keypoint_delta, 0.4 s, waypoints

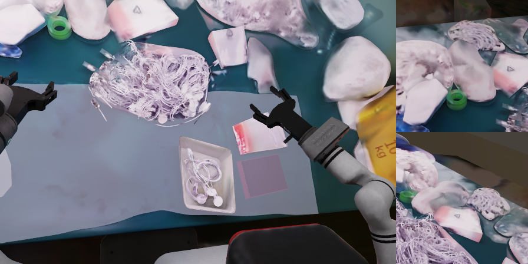R 371 641 282, -51 43 75, 69 -32 65, 64. L -153 633 254, 14 60 79, 98 0 -18, 64. Camera 858, 28 92 27, 96 -29 0

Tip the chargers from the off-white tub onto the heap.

R470541424479487479476504490
